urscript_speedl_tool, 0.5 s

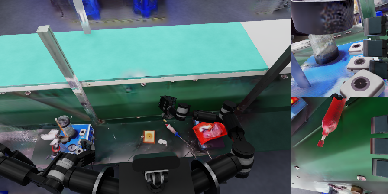R 228 1273 708, 88 47 8, 9 0 -100, 55, tips -112 -61 134, -117 -123 136, -94 -143 135, -69 -160 128. L -480 1231 358, -70 30 65, 64 -17 75, 45, tips -110 61 135, -117 123 134, -86 134 132, -62 152 125. Camera 1380, -1 84 55, 100 1 0

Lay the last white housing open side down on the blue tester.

speedl(in_tool([0.000, 0.000, 0.000, 0.00, 0.00, 0.00]), a=5) # right
rq_move(133) # right
set_thumb([0.000, 0.000, 0.000]) # right
set_index([0.000, 0.000, 0.000]) # right
set_middle([0.000, 0.000, 0.000]) # right
set_ring([0.000, 0.000, 0.000]) # right
speedl(in_tool([0.010, 0.000, -0.003, -0.01, 0.02, -0.01]), a=5) # left
rq_move(106) # left
set_thumb([0.000, -0.005, 0.003]) # left
set_index([-0.010, 0.014, 0.015]) # left
set_middle([-0.030, 0.040, 0.007]) # left
set_ring([-0.029, 0.041, 0.006]) # left
